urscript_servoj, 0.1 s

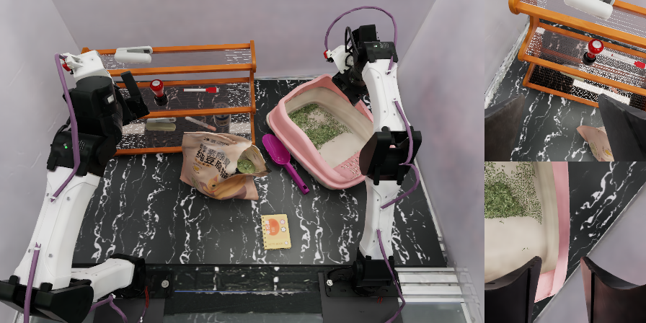R joints 0 135 144 -75 5 -39, 517 -342 173, 42 -11 -90, 55 -76 34, 48. L joints -11 66 83 -40 -26 -17, 332 305 356, 89 28 -35, 33 -94 10, 87. Camera -166 10 934, 51 1 -86, 0 -100 -1
servoj([0.0044, 2.3632, 2.5164, -1.3071, 0.0932, -0.6755]) # right
rq_move(113) # right
servoj([-0.1935, 1.1595, 1.4467, -0.6904, -0.4619, -0.2882]) # left
rq_move(0) # left

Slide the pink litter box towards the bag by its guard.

servoj([-0.0167, 2.3558, 2.4645, -1.2557, 0.0287, -0.6952]) # right
rq_move(115) # right
